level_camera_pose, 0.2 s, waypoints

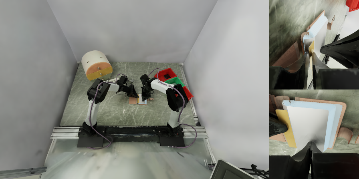R 105 923 463, -19 98 7, 98 19 -3, 0. L 52 933 500, 88 47 -3, 47 -88 -1, 3. Camera 956, 3 85 52, 100 -3 0
R526731366481598507598519497000 L513733375588547497547412499003

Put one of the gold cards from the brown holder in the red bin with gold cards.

R526733366483598507599517498000 L508733374588547497547412500000
